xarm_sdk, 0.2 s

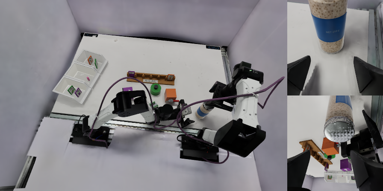R 198 -316 190, 7 4 -100, -95 29 -5, 75. L 161 -257 39, 25 -97 -6, -97 -25 -2, 83. Camera -198 5 891, 47 3 -88, 11 -99 2
right.set_servo_cartesian([198.5, -315.6, 190.2, -177.1, 3.4, -106.9])
right.set_gripper_position(764)
left.set_servo_cartesian([160.6, -257.5, 39.0, -158.8, -86.3, -96.5])
left.set_gripper_position(841)

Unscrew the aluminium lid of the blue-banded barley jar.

right.set_servo_cartesian([182.5, -324.4, 184.2, -180.2, 0.0, -108.0])
right.set_gripper_position(752)
left.set_servo_cartesian([164.3, -263.7, 50.4, -140.5, -89.2, -113.5])
left.set_gripper_position(850)
